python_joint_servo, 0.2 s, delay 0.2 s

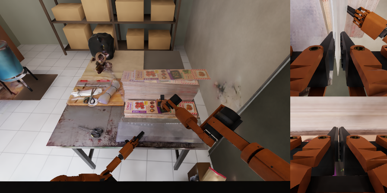R joints 159 -109 -136 8 6 20 45, 769 -119 95, 75 0 -66, -2 -100 -2, 1. L joints -98 -103 146 -9 -19 -66 -81, 503 23 49, 77 -64 -1, 0 -1 100, 7. Torso joints 167. Base. Camera 57 2 911, 68 0 -74, 0 -100 0
right.servo_j([2.774, -1.897, -2.377, 0.134, 0.109, 0.344, 0.777])
right.gripper.move(0.001)
left.servo_j([-1.716, -1.804, 2.554, -0.165, -0.339, -1.145, -1.416])
left.gripper.move(0.007)
torso.move(0.167)
base.move(0.000, 0.000, 0.000)

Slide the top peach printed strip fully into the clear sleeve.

right.servo_j([2.774, -1.897, -2.419, 0.135, 0.170, 0.334, 0.748])
right.gripper.move(0.002)
left.gripper.move(0.000)
